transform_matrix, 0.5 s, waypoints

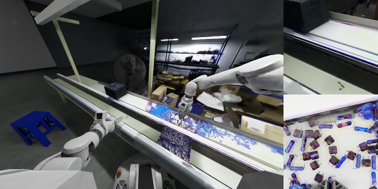R 419 -344 137, 0 0 -100, 71 70 0, 4. L 311 239 256, 89 0 -46, 0 -100 0, 118. Base. Camera -117 26 709, 86 0 -51, 0 -100 0
right matrix: -0.703 0.711 0.001 0.419 0.711 0.703 0.005 -0.344 0.003 0.004 -1.000 0.137; gripper: 0.004
left matrix: 0.457 0.002 0.890 0.311 0.001 -1.000 0.002 0.239 0.890 0.000 -0.457 0.256; gripper: 0.118
base: 0.000 0.000 0.000

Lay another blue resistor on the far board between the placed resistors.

right matrix: -0.625 0.780 -0.010 0.407 0.780 0.625 0.003 -0.336 0.008 -0.006 -1.000 0.152; gripper: 0.000
left matrix: 0.458 0.002 0.889 0.311 -0.001 -1.000 0.003 0.239 0.889 -0.002 -0.458 0.256
